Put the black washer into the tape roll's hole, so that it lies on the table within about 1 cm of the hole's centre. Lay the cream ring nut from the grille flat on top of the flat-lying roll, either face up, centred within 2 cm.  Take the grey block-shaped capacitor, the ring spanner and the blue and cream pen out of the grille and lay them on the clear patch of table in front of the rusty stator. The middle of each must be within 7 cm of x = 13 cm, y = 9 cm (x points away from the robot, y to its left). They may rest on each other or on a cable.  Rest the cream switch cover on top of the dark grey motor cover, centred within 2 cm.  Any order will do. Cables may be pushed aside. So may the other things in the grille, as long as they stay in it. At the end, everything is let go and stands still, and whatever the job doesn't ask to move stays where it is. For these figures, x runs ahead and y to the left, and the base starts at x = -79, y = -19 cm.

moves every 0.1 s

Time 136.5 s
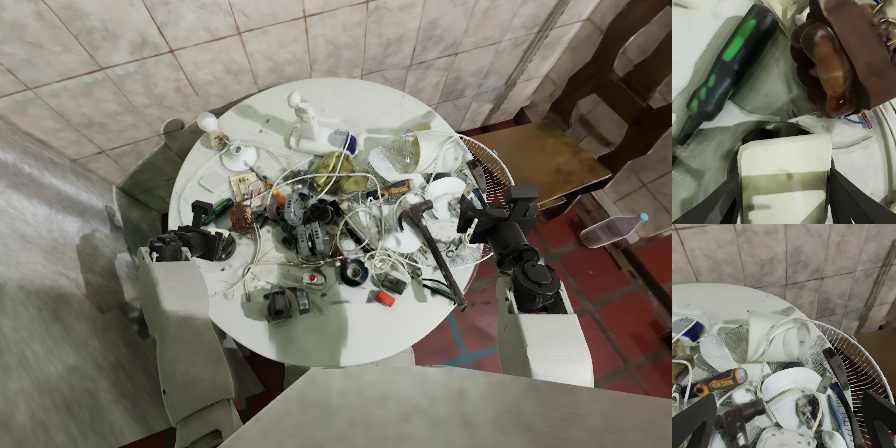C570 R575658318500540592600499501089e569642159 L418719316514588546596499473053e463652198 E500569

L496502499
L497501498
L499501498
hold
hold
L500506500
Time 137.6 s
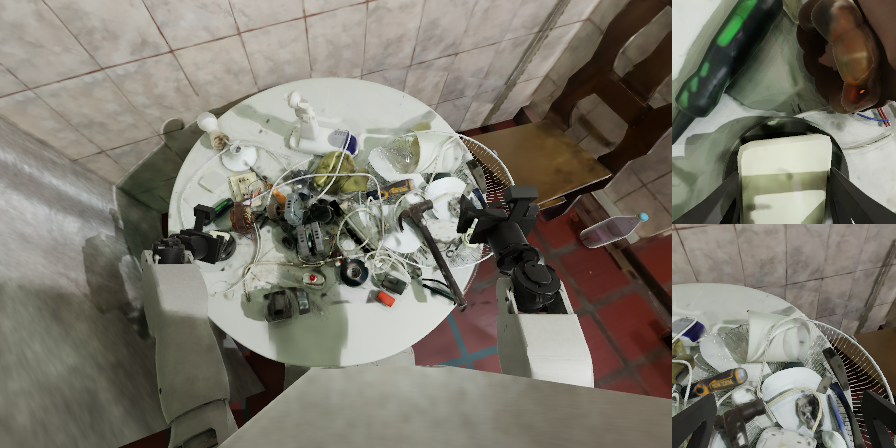C570 R575658317500540592600499501089e569642159 L418724316514588545596499473053e460652197 E500569

L498501501
L497500500
hold
hold
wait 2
R500500500500500500477 L500500500500500500520
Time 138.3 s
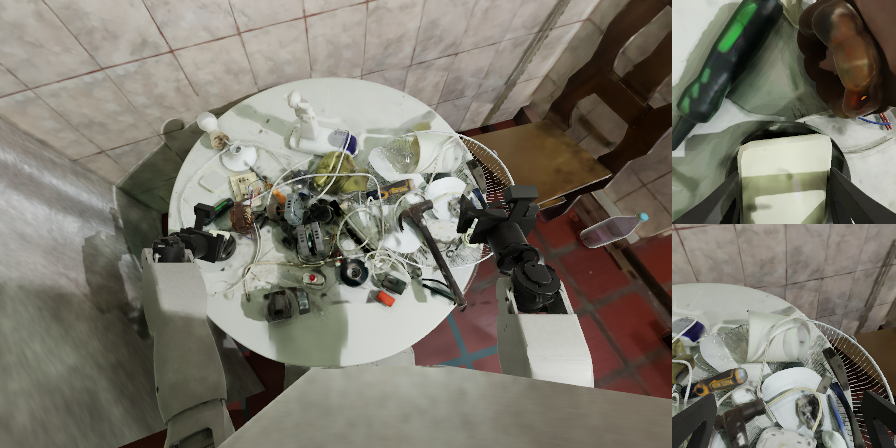C570 R575658317500540592600499501083e569642159 L417724316513588545596499473056e458652197 E500569

R500500500500500500477 L500500500500500500520
R500500500500500500489 L500500500500500500513
hold
hold
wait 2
R503505499498494494500 L500487500
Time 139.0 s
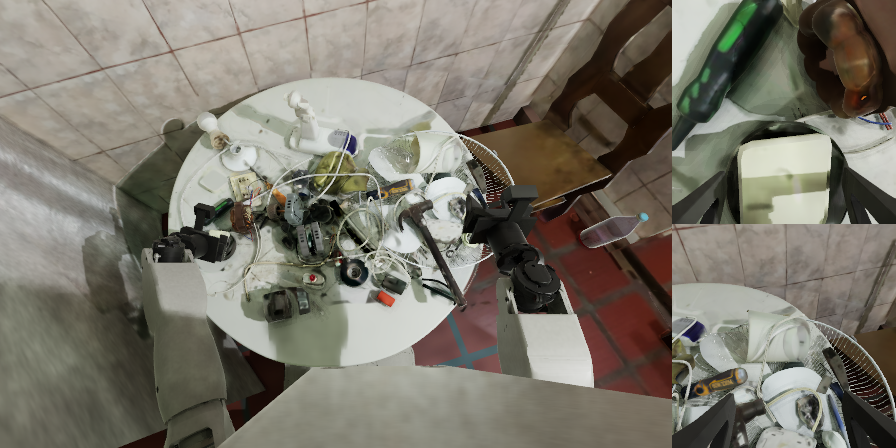C570 R575658318499540592600499502065e571642159 L417724316513588545596499473072e458652197 E500569

R505511498495487489500 L500475500
R509514498494484485500 L492461511501501500500
R511513499495488487500 L492474512
R508513499495487487500 L487470517503502501500
R506511499496488489500 L493478513
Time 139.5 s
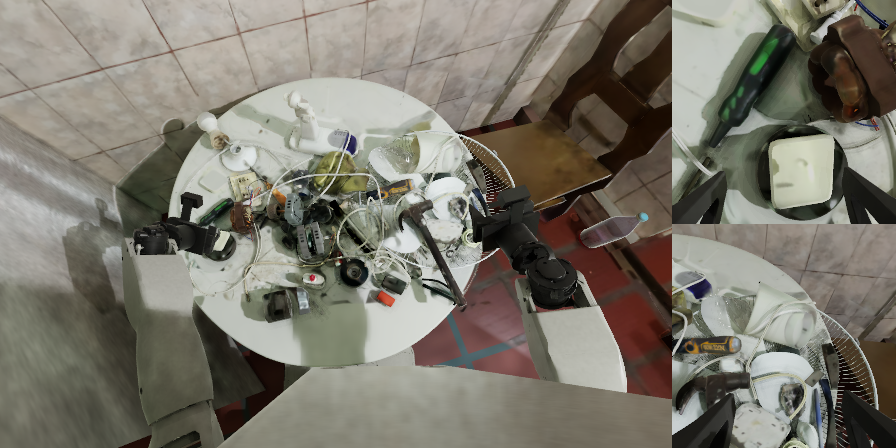C570 R578663316487548587595480525065e592639161 L414711319514588545596499471072e453652198 E500569

R506512499495486488500 L486470524504502499500
R507510500496489489500 L489479520503502499500
R507511500495487487500 L482468531504502500500e488499528
R506510499496488489500 L487478521e497500522
R507512499495486488500 L483469530504502499500
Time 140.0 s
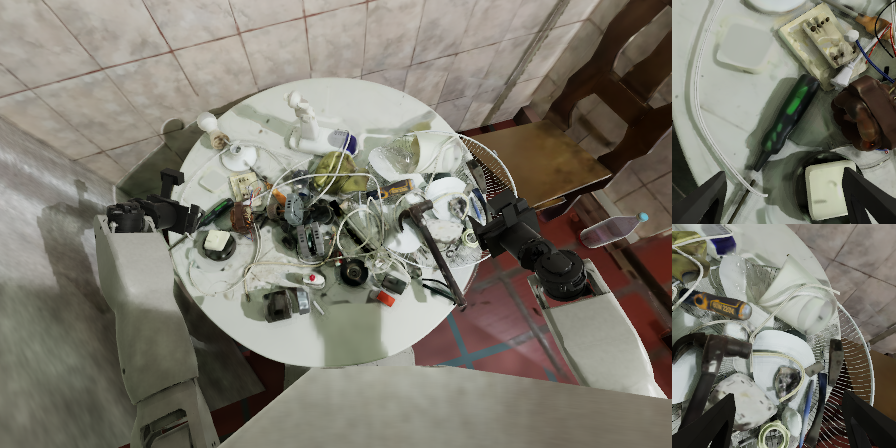C570 R579670315479558578582466547065e612634166 L407699329517586549595499469072e448652206 E500569

R509510500496489488500 L491479521503502499500
R510510502496487487500 L483471527504503499500
R506509500496488489500 L488479520503502500500
R507512499495487487500 L483469529504502500500e491496531
R508509501496489489500 L487479520503501500500e499497524
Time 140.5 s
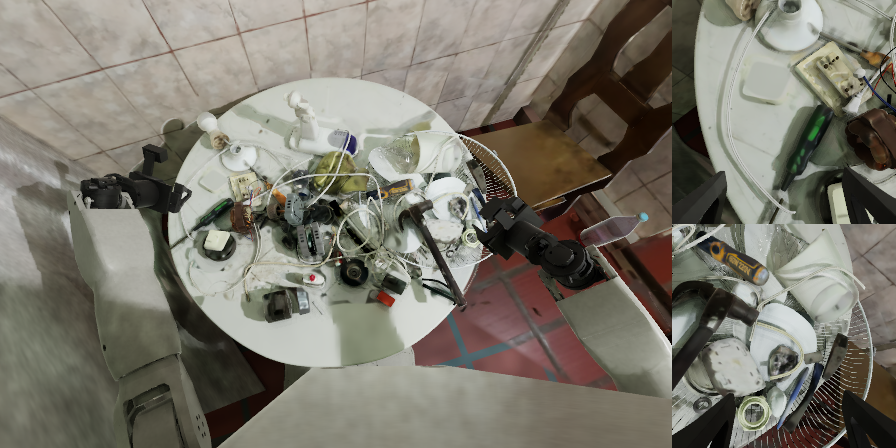C570 R582675314476569568561456566065e629627174 L400689339520583551594499465072e441650216 E500569

R509510501495486488500 L485470529505502499500
R509508501497489489500 L493480520503502499500
R509511500496486487500 L491481519502502499500
R508508501496489489500 L492487512
R511511502495485486500 L490482516502502500500e497495520
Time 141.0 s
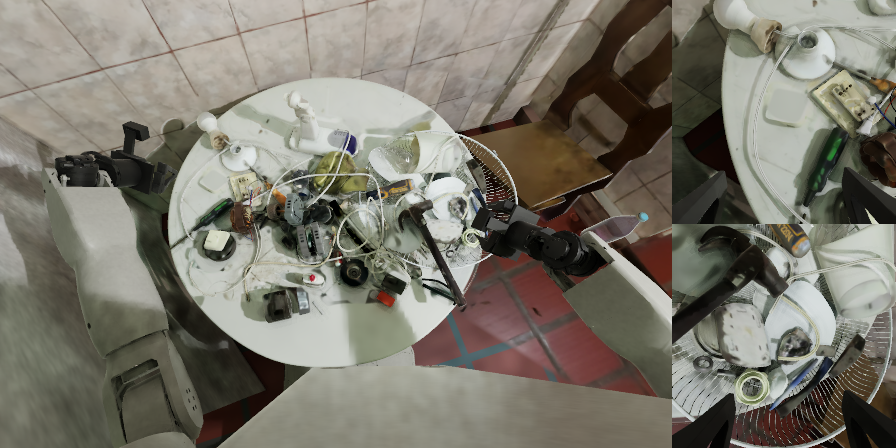C570 R584682312476579556535453581065e642619185 L395681347522581554593499463072e437648225 E500569

R514514502494480481500 L492482516503502499500e499495520
R514517502492478480500 L493481518503501499500
R515505508497486486500 L497489511
R513504510498486487500 L498494506
R508506504498489490500 L498496504
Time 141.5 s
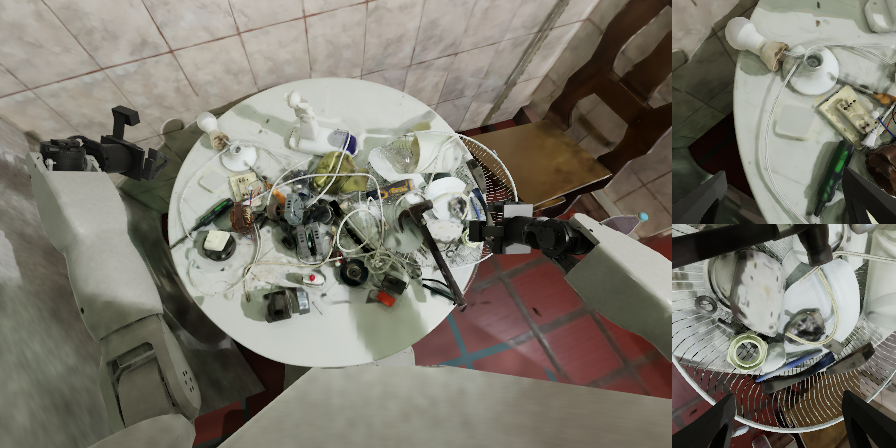C570 R589689312484589542497457590065e651611199 L393675352523580556592500462072e436647231 E500569

R507512500495487488500 L498495504
R509506504497490490500 L499496503e505499506
R510513506495486487500 L499494504502501500500e506499508
R512517508495482484500 L499494505
R510514506496487487500 L503497504
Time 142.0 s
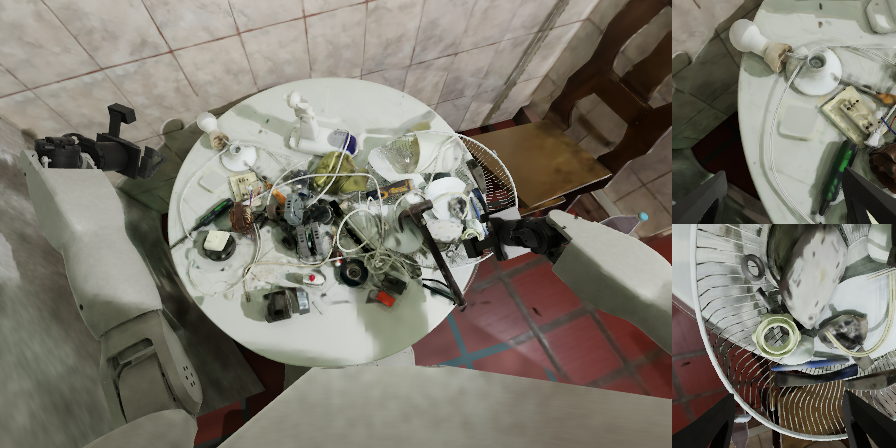C570 R592697310495595530467470590065e652610208 L392674353523580556592500461072e437646232 E500569

R507515512499492492500 L502499502
R506524513498491492500 L502498502
R502529509498494495500 L502498502
R498524508 L502498502
R499515508 L501499501
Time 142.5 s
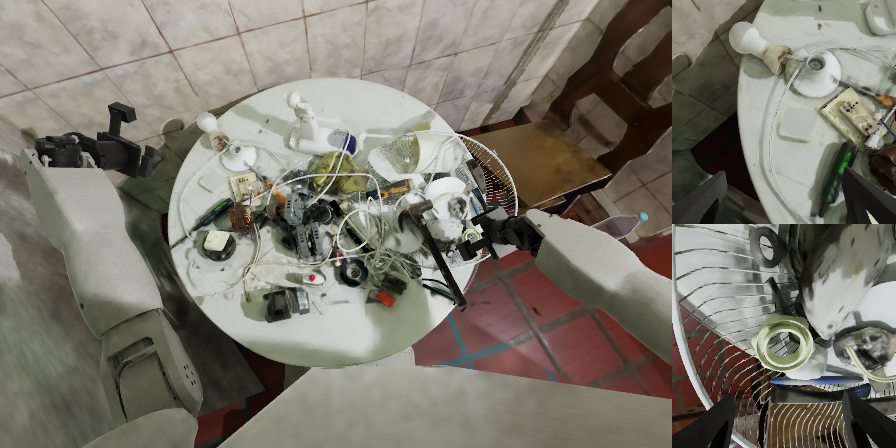C570 R594709314502596527455477586065e647616213 L392674354524579556592500461072e437646233 E500569

R499510506 Le506500504
R500507504 Le506500504
R500505503
R499503502
R499501502
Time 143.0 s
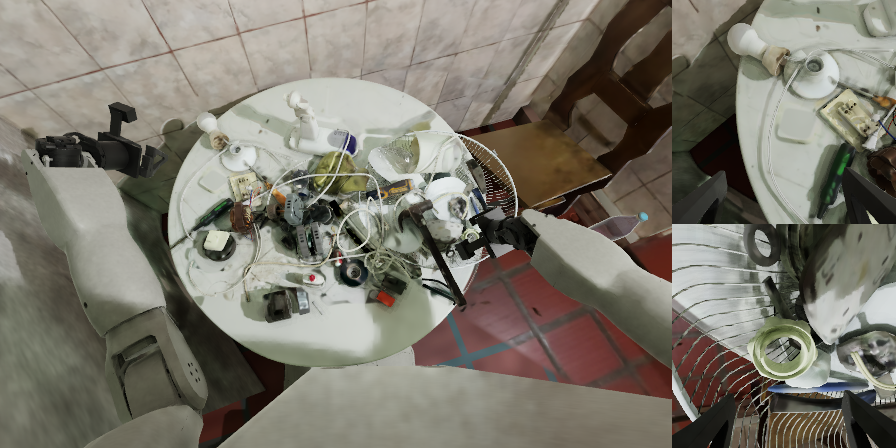C570 R595712315502596527455477586065e645618214 L392674354524579556592500461072e438646234 E500569

R499500502
R500499502
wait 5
R496507497
R492512495
R492517496
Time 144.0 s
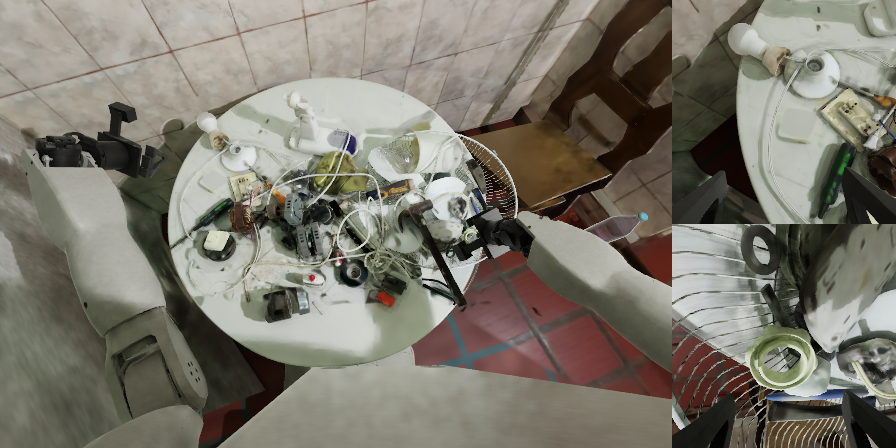C570 R593714315502596528454476586065e644619214 L392673354524579556592500461072e438646234 E500569

R496518500
R500517503
R501513505
R500508505
R500507503
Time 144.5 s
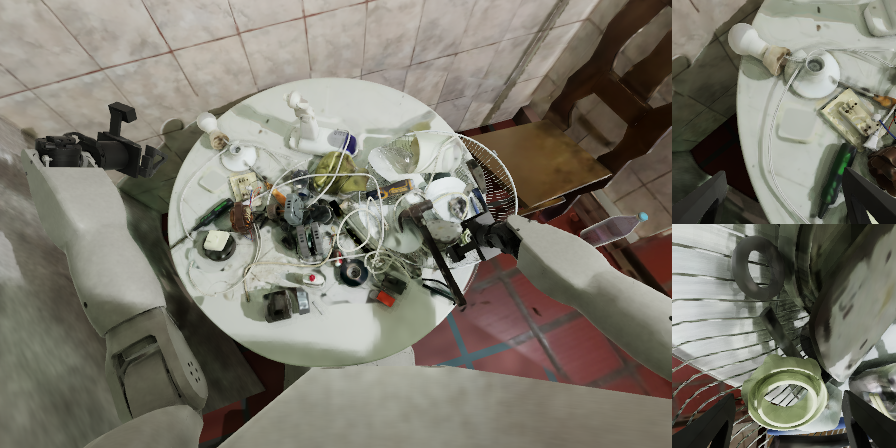C570 R593721316502596528455476586065e640623215 L392673354524579556592500461072e438646234 E500569

R500505502
R500504501
R500503500
R500503499
R500503499
R500503499
R500503499
R500502499
R500503499
R500503499
R500503499
R500502499
R500502499
R500503499
R500503499
R500502499500500500495
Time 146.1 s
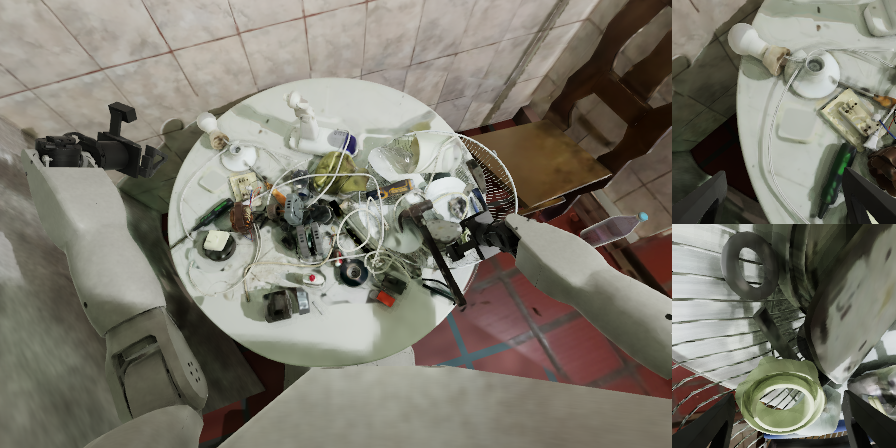C570 R593722317502596527455476586065e639623215 L392674354524579556592500461072e438646234 E500569

R500502499500500500495
R500502499500500500490
R500502499500500500490
R500501499500500500490
R499500499499500500490
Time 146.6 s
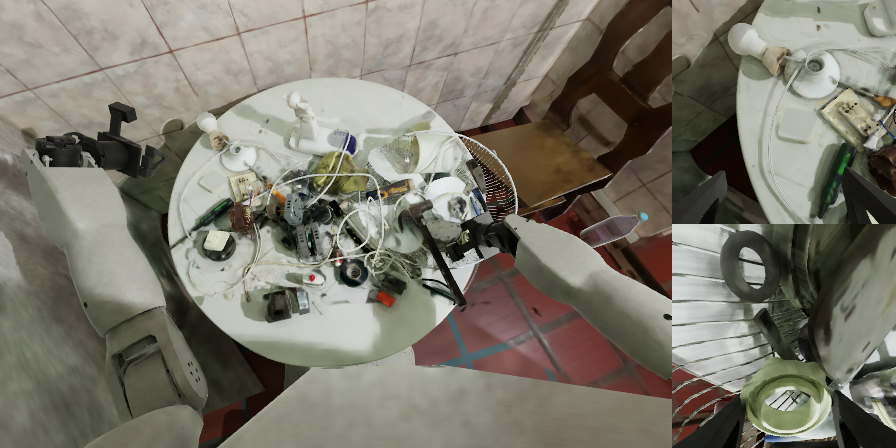C570 R593722317502596528455476586053e639624215 L392674354524579556592500461072e438646234 E500569

R500500499499500500495
R500500499500500500495
R499485495500500500495
R499470491499500500505
R489457486497495499500
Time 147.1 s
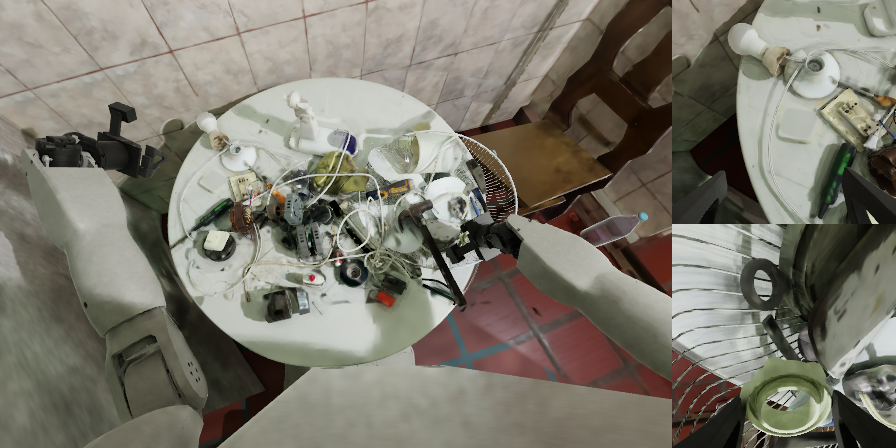C570 R591716313502597525453478586053e641622215 L392674354524579556592500461072e438646234 E500569

R484452485494491498500
R465454485491485499500
R451458486489481500500
R438469490492483500500
R432479493495485501500
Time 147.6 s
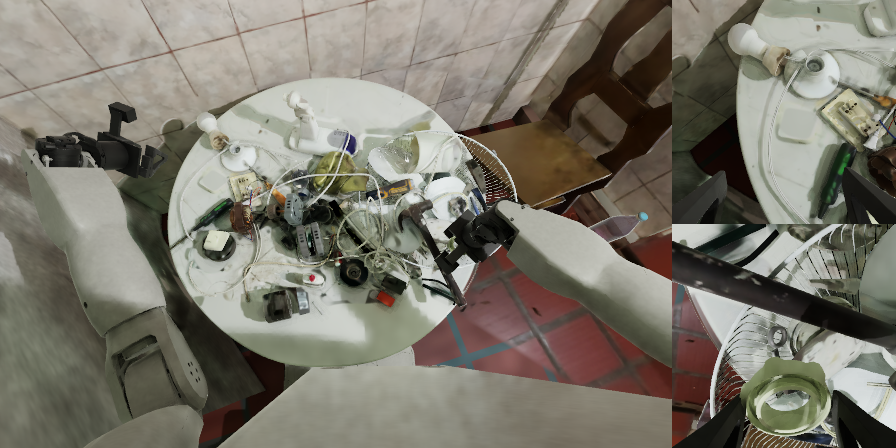C570 R575700304502600509434494575053e643619220 L392674354524579556592500461072e438646234 E500569

R427490492497486501500
R427495492498488501500
R428497494498489501500
R428497495498489501500
R430499496499490501500
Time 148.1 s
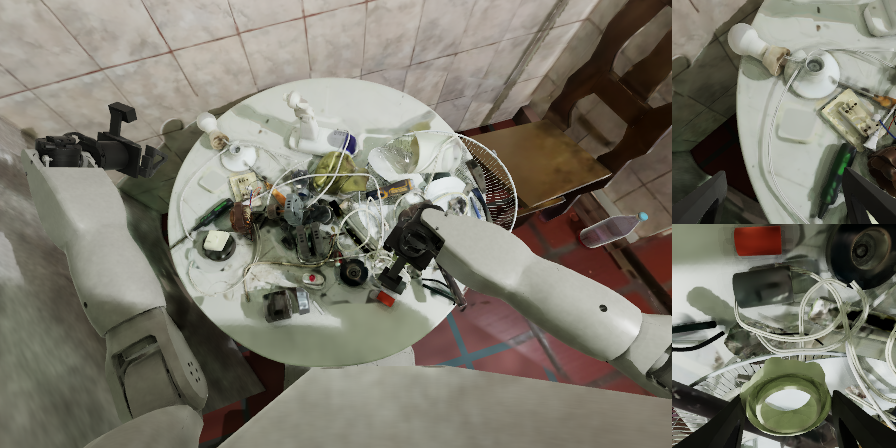C570 R537699297501600502418499557053e622633229 L392674354524579556592500461072e438646234 E500569

R433501495499490501500
R443513496499492501500e461514521
R453524498499494501500e465510519
R474531503
R488533506
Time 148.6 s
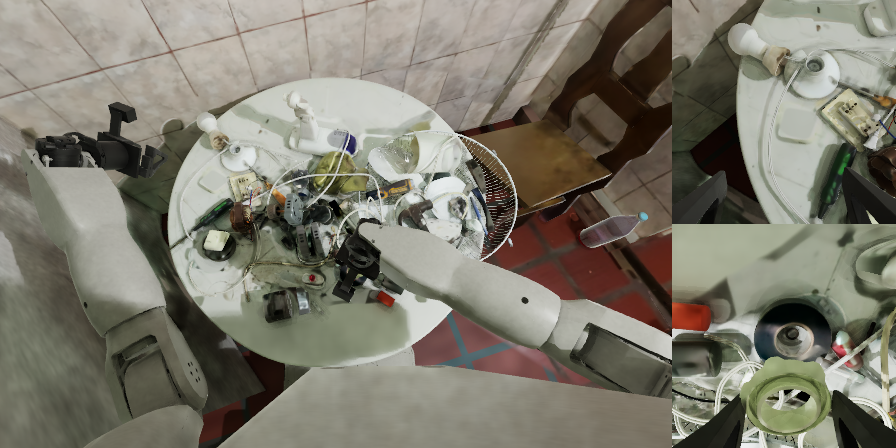C570 R513710294499600500412499547053e605641236 L392674354524579556592500461072e438646234 E500569

R496528504
R498522502
R498514500
R497509500
R498506500
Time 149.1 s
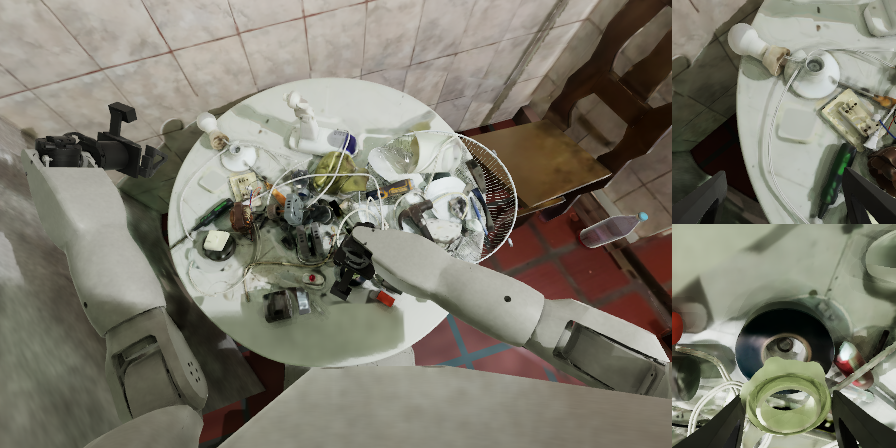C570 R513719295500600501412500548053e601642236 L392674354524579556592500461072e438646234 E500569

R500505500
R500503500
hold
hold
hold
R500507497
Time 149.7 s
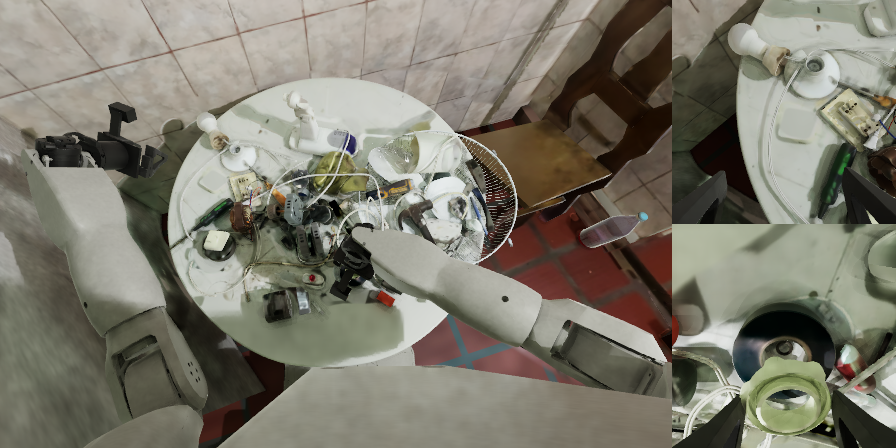C570 R512720296500600501412499548053e600642236 L392674354524579556592500461072e438646234 E500569

R500513493
R500514493
R500512495
R500507500
R500504501
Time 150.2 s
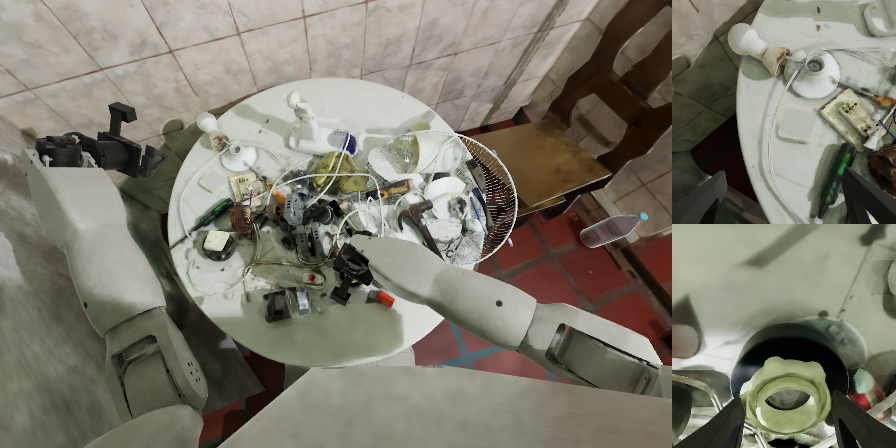C570 R512725293500600500412500548053e599643235 L392674354524579556592500461072e438646234 E500569

R500502501
hold
hold
hold
R500499501500500500514
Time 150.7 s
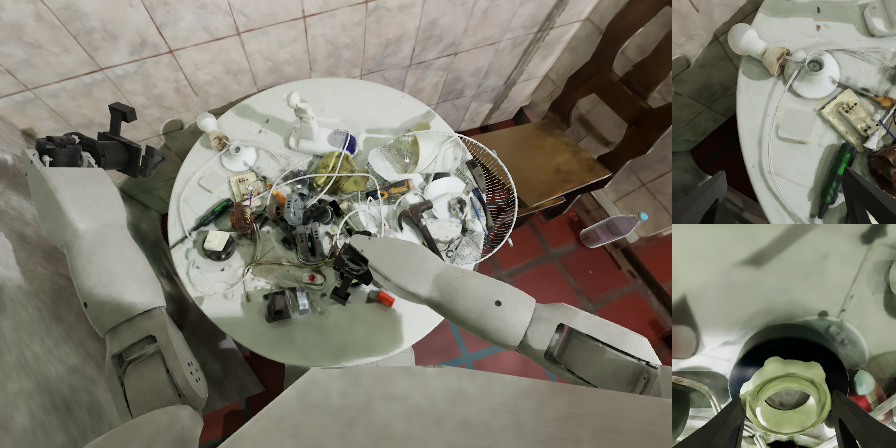C570 R512726293500600500412500548054e599643235 L392674354524579556592500461072e438646234 E500569

R500500501500500500512
R500500501500500500508
hold
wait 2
R501483500
R501467500
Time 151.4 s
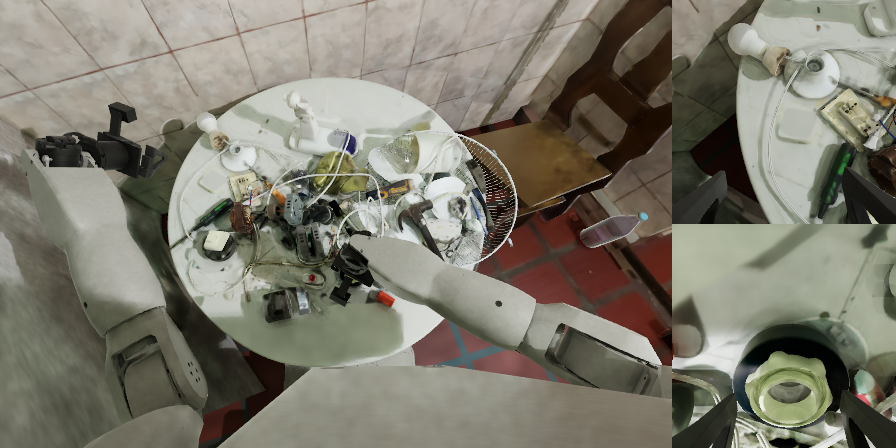C570 R512723293501600500412501547063e601642235 L392674354524579556592500461072e438646234 E500569

R508449501
R518442503
R539448510499503499500
R553458515498505498500
R566476519496507496500
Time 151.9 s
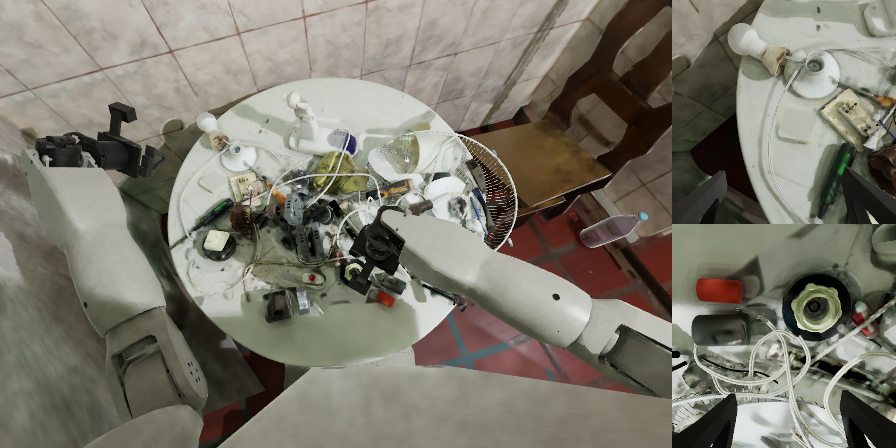C570 R526699296500600497414502551063e614636236 L392674354524579556592500461072e438646234 E500569

R572489520494508495500e544472508
R572496520494509495500e541471509
R573496525495509495500
R573498524494509495500
R571499522493509495500
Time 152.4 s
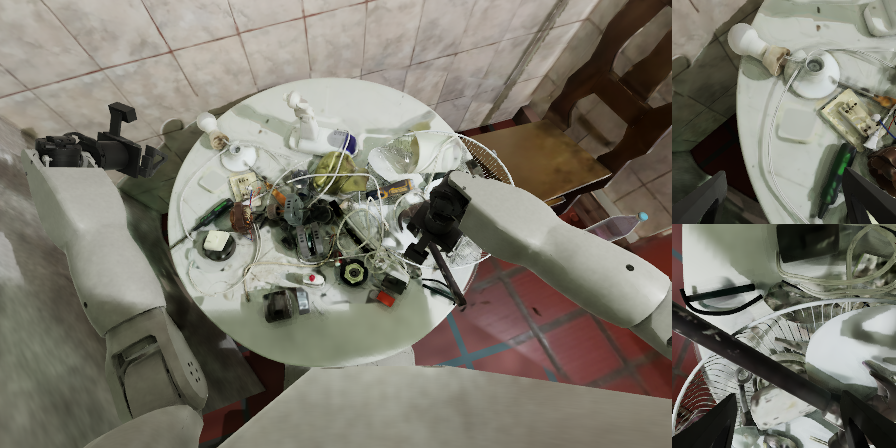C570 R559697306505599485423514562063e631625238 L392674354524579556592500461072e438646234 E500569

R564507518494508496500
R558514517496508496500e518481507
R542525510497505497500e510488507
R529531507498502498500
R514527505
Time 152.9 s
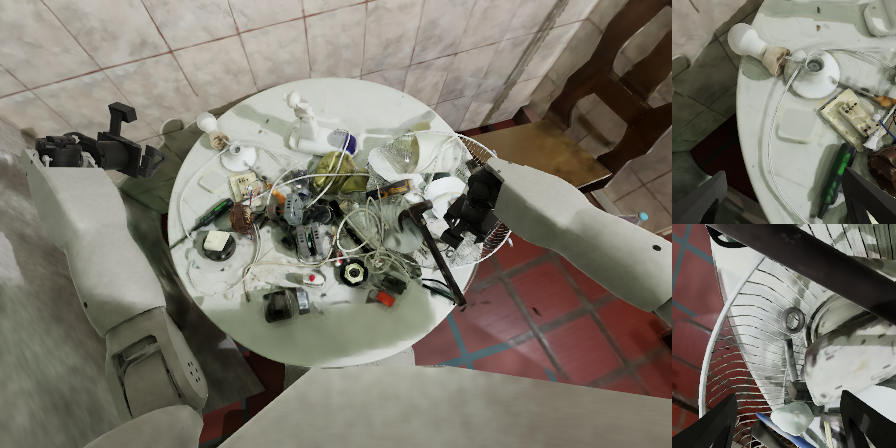C570 R582707312508597479430521568063e636619240 L392674354524579556592500461072e438646234 E500569

R505522500
R501515498
R501511498
R502508499
R502506498
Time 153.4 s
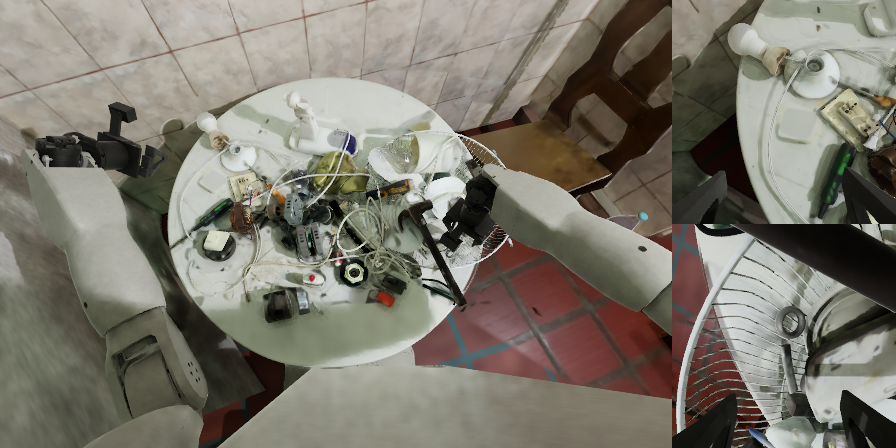C570 R583713313508597479429521568063e634621240 L392674354524579556592500461072e438646234 E500569

R501504498
R500502498e502497502
R500501498e503497502
hold
R502497504
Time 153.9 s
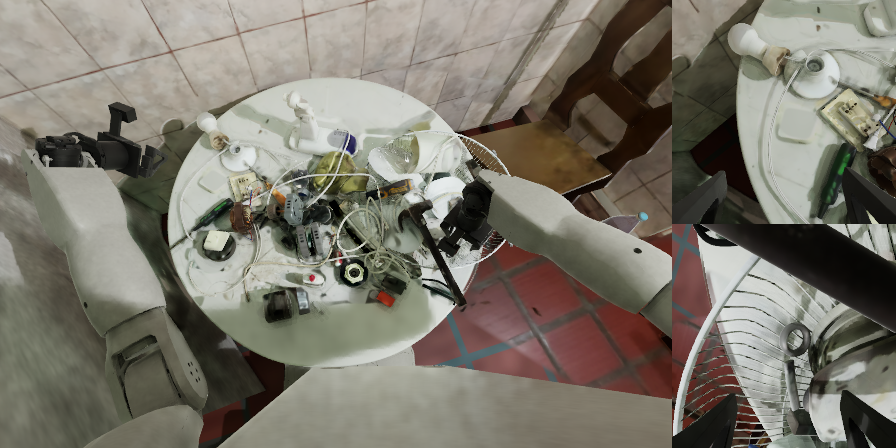C570 R582715310509597478428522566063e634621240 L392674354524579556592500461072e438646234 E500569

R502497504
R502499501
hold
hold
hold
hold
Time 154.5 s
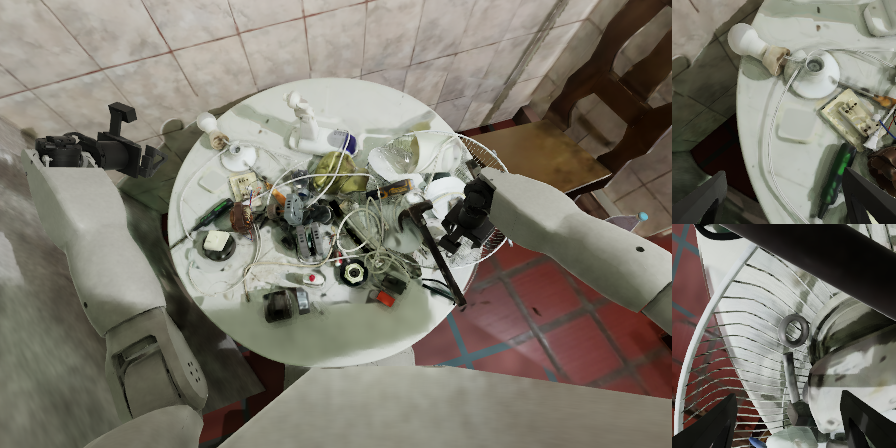C570 R583714311508597478429521567063e634621240 L392674354524579556592500461072e438646234 E500569

R500503500500497500460
R501506500500493500460
R502508499500491500471
R502510498500491500492
R502513498500494500500
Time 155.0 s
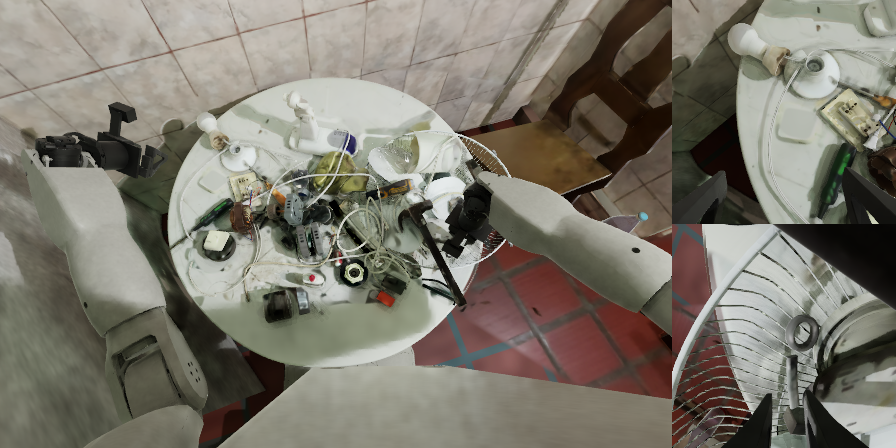C570 R584718311510597479422521559020e634621240 L392674354524579556592500461072e438646234 E500569

R501515497
R500516496
R499516495
R499513495
R499511494
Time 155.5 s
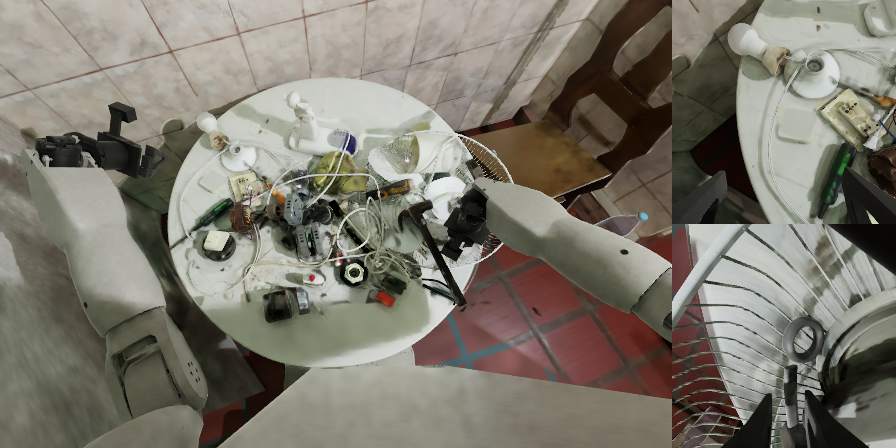C570 R585723311511597480422521559020e632622241 L392674354524579556592500461072e438646234 E500569

R498509495
R498507495
R498505496
R498503496
R499503496
R499503497
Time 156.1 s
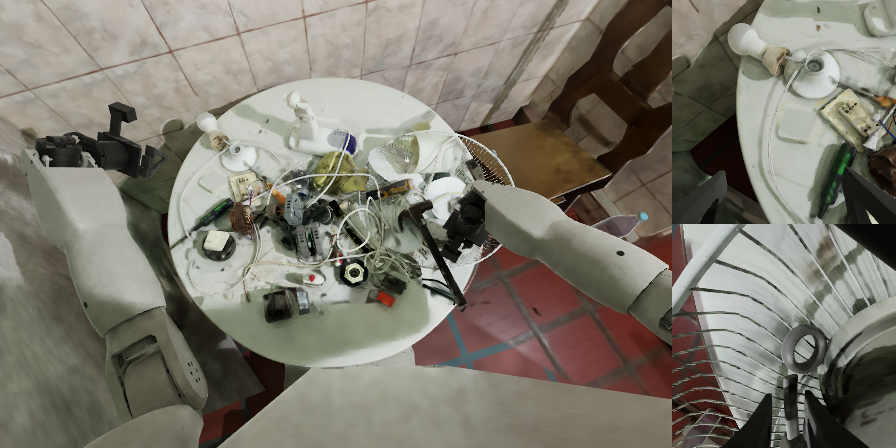C570 R585725311511597480422521559020e632623241 L392674354524579556592500461072e438646234 E500569

R498503497
R498502497
R498501498
hold
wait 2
R500500500500500500495
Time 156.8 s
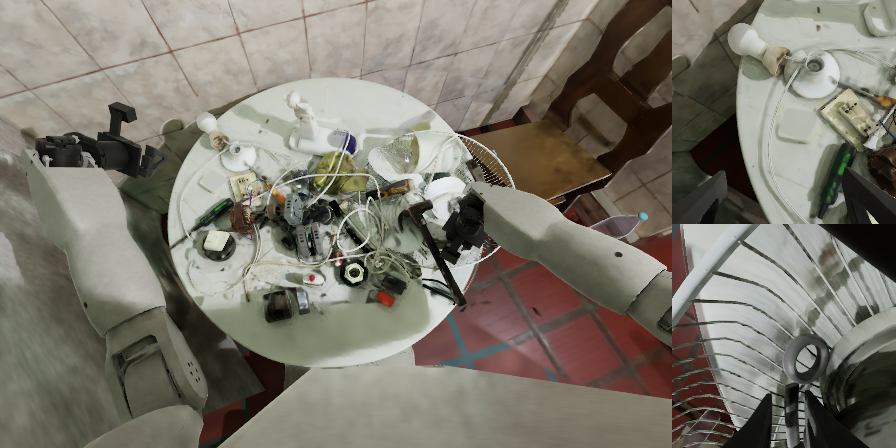C570 R585726310511597479421521558020e631623240 L392674354524579556592500461072e438646234 E500569

R500500500500500500495
R500500500500500500490
R500500500500500500492
R500500500500500500494
R500500500500500500495
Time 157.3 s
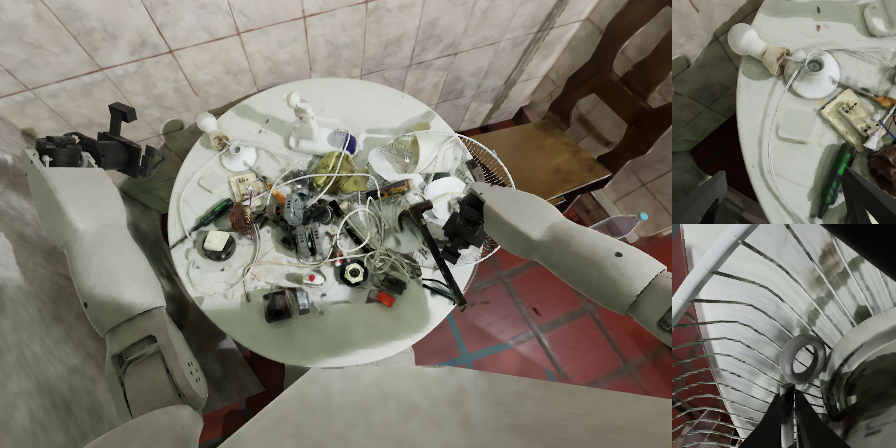C570 R585726310511597479421521558008e631623240 L392674354524579556592500461072e438646234 E500569

R500500500500500500495
R500500500500500500495
R500499500500500500505
hold
hold
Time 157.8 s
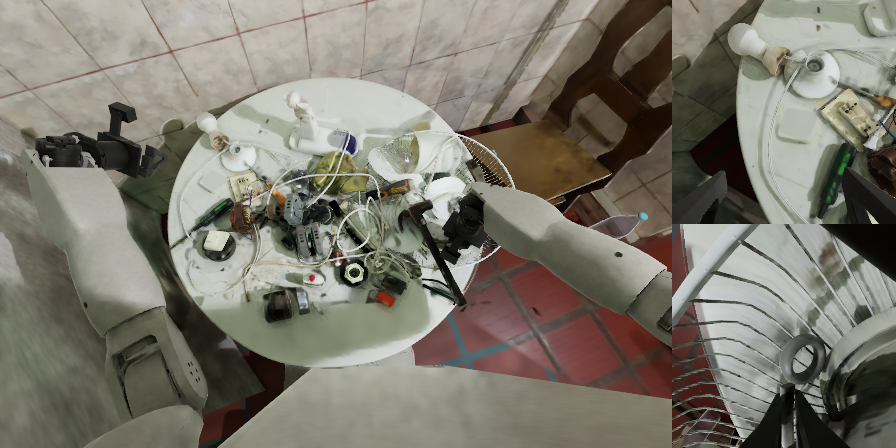C570 R585726310511597480421521558008e632623240 L392674354524579556592500461072e438646234 E500569

hold
R499484503
R497468506
R490449501
R489437498
R474439496503499501500
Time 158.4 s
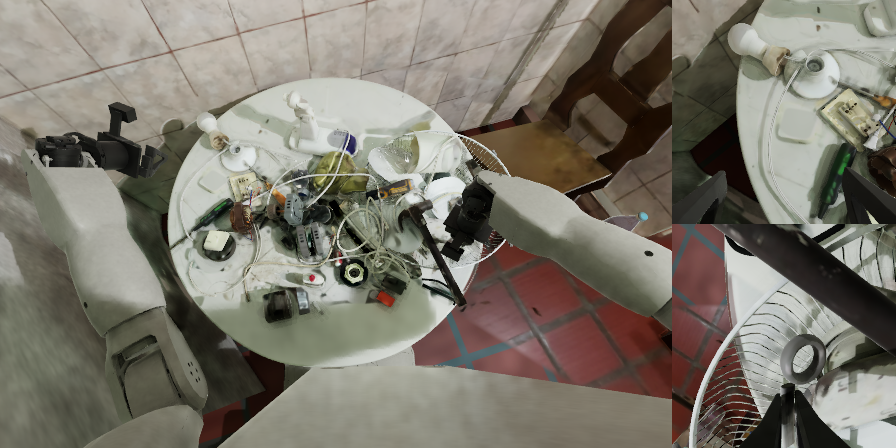C570 R580707307512597479421522558008e636619240 L392674354524579556592500461072e438646234 E500569

R461448494504497502500
R441467498504496504500
R428483500504494506500
R422494503505493506500e467517525
R423496505505494506500e465515526
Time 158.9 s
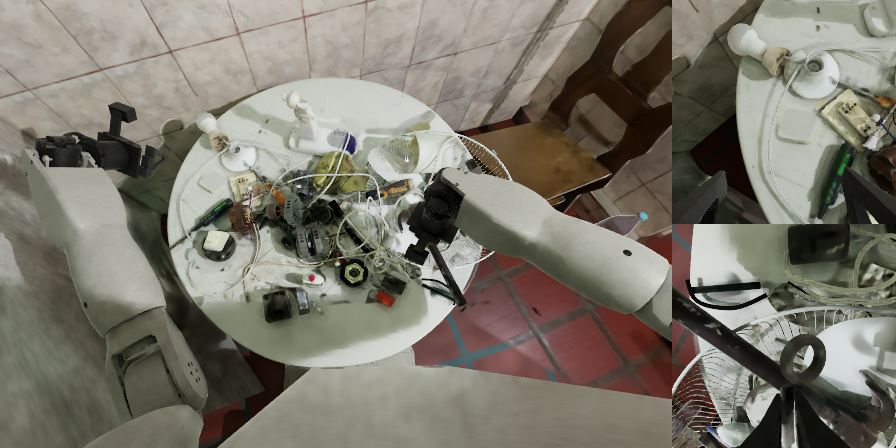C570 R551697304507599485415514551008e629622245 L392674354524579556592500461072e438646234 E500569

R425493510506494506500
R425492513506494506500
R425495509505494505500
R424498506505494505500
R424497506505494506500e453509524
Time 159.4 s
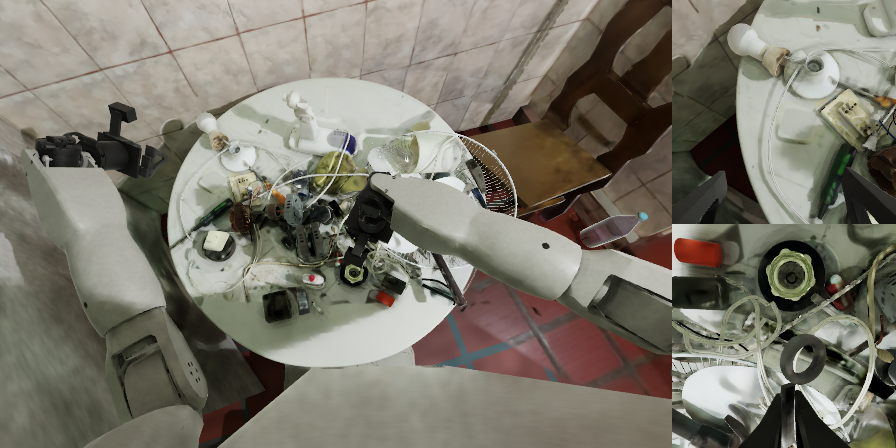C570 R519696307501600493410504543008e610630254 L392674354524579556592500461072e438646234 E500569

R424495507505494506500e452506525
R427493510506494505500
R425493511506495505500
R424498507505495505500
R424503504504494505500
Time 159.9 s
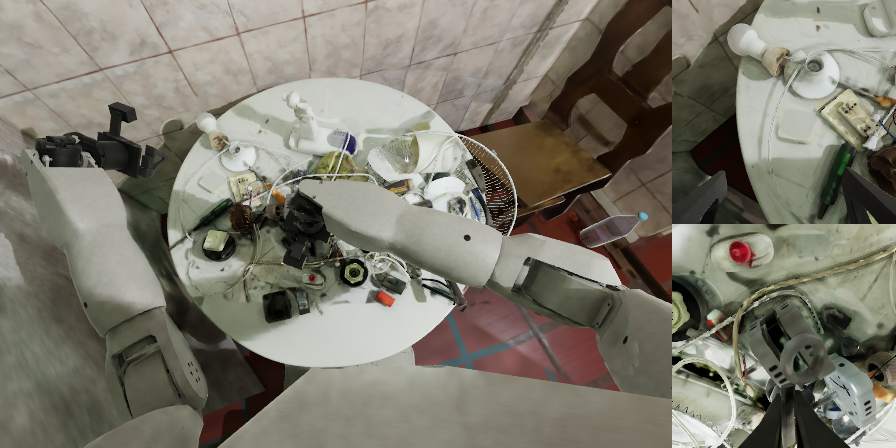C570 R480697309492600502406492533008e583634263 L392674354524579556592500461072e438646234 E500569

R428515503504494505500
R434524504503496504500
R460517502
R469528501501499500500
R469545502
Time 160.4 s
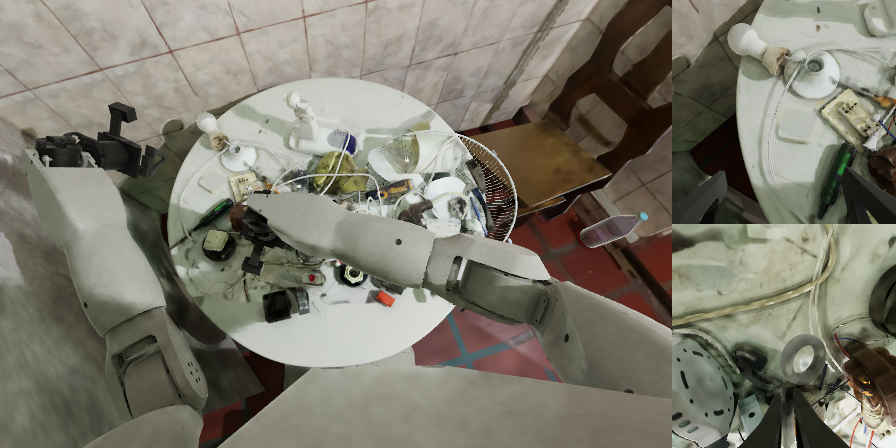C570 R457706310486599505405485528008e562635263 L392674354524579556592500461072e438646234 E500569

R474552503
R474543494
R482529496
R490521499
R498515502
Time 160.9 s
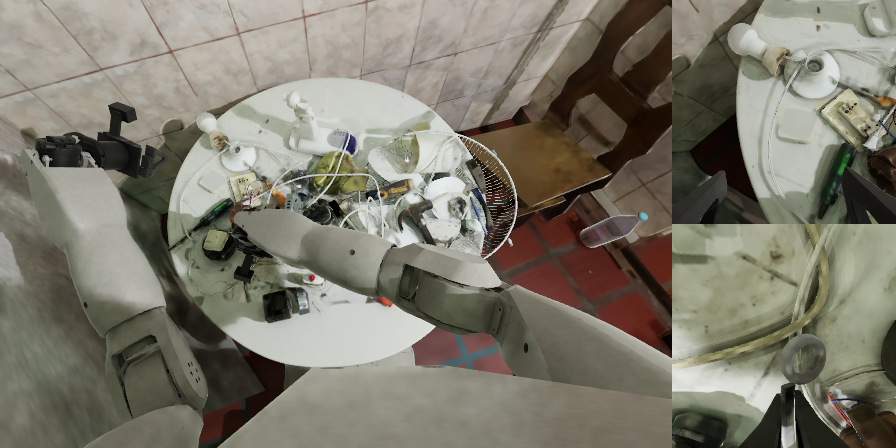C570 R447727309487599505405486527008e544634260 L392674354524579556592500461072e438646234 E500569

R502512502
R502508501
R500505500
R497501500
R497499500
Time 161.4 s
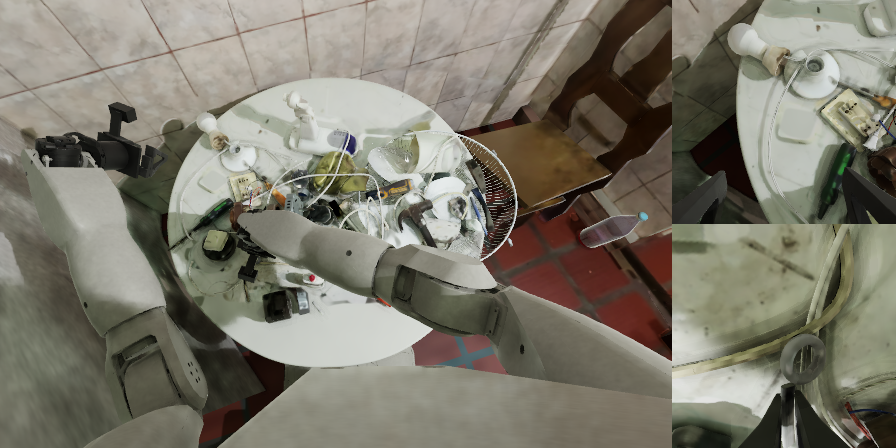C570 R448731310488599505405487528008e543634259 L392674354524579556592500461072e438646234 E500569

R498499500
hold
hold
R500500501500500501516
R500500500500500501516
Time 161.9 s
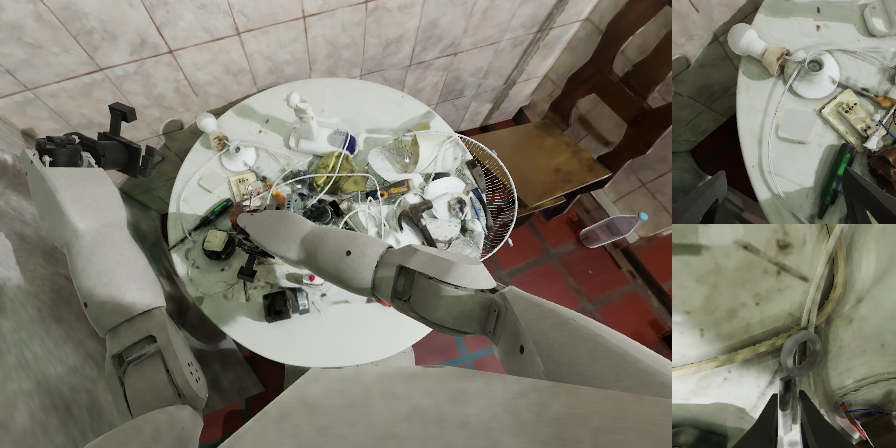C570 R448731311487599505405486528017e542634259 L392674354524579556592500461072e438646234 E500569

R501500500500500500511
hold
hold
hold
hold
R500483500
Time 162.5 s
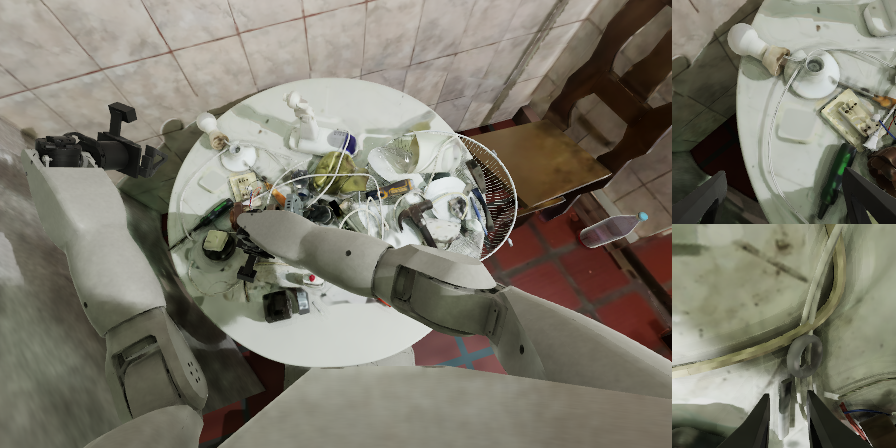C570 R448731310487599505405486528022e542634259 L392674354524579556592500461072e438646234 E500569

R501466500
R507447502
R515438505
R533440509501498500500
R547447511501496500500
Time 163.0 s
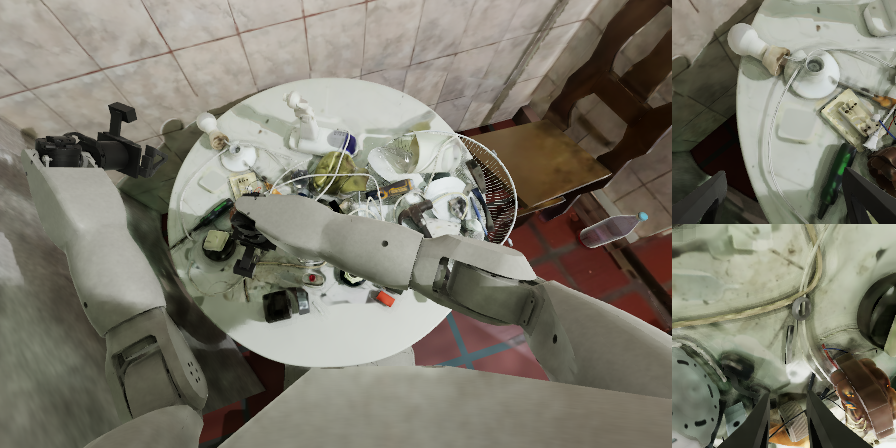C570 R454704309487599504404486525022e559634263 L392674354524579556592500461072e438646234 E500569

R560469510501494499500
R548487508501495498500
R552494507500495497500
R534494503500496499500
R540494503500494500500
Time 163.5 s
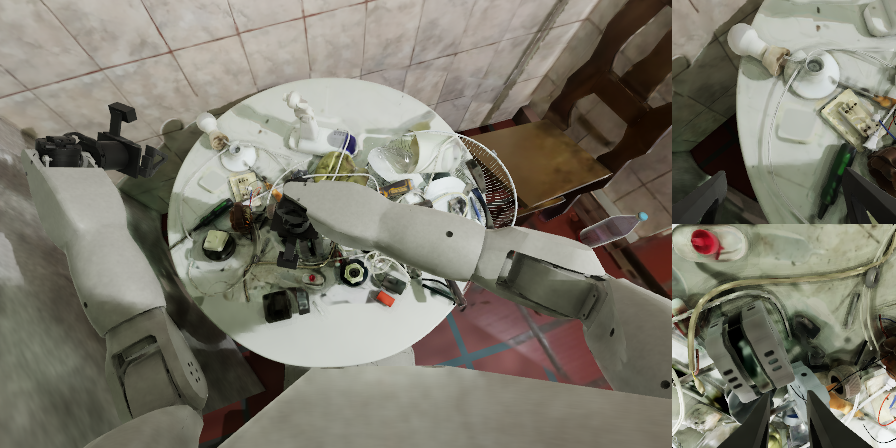C570 R477698311489599503402488516022e582632265 L392674354524579556592500461072e438646234 E500569

R532497505500495499500
R546498506501494498500
R536499506501496498500
R545498505500494498500
R534499504500495499500
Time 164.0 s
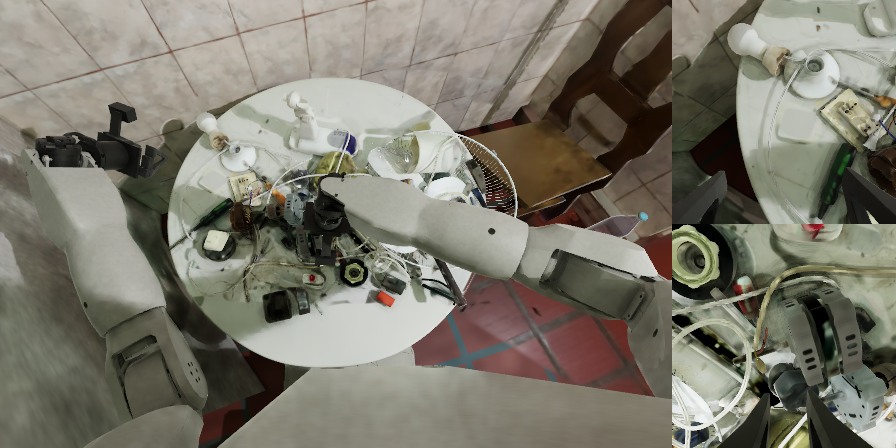C570 R495698313491600503401491506022e597629265 L392674354524579556592500461072e438646234 E500569

R545497505501494499500
R534498505500495499500
R545497505500494498500
R534498506501496499500
R546498506501494499500
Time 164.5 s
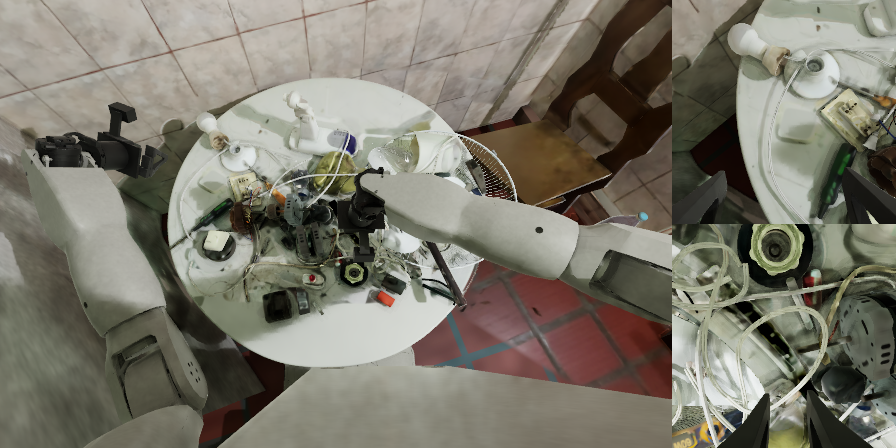C570 R513697314492600502400492496022e612623263 L392674354524579556592500461072e438646234 E500569

R534499504500495499500
R548498505500494497500
R561497507501491497500e541479487
R574496507501490498500e549472484
R584499508500491496500
